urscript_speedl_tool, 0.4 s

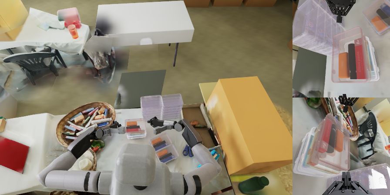R 8 1229 606, -84 43 34, -9 -72 69, 0. L -211 1224 575, 45 69 56, 10 58 -80, 0. Camera 1419, -1 83 56, 100 1 0

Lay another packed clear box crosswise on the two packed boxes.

speedl(in_tool([-0.021, -0.054, 0.020, -0.06, -0.08, 0.05]), a=5) # right
rq_move(255) # right
speedl(in_tool([-0.008, 0.030, 0.057, -0.04, 0.08, 0.08]), a=5) # left
rq_move(255) # left
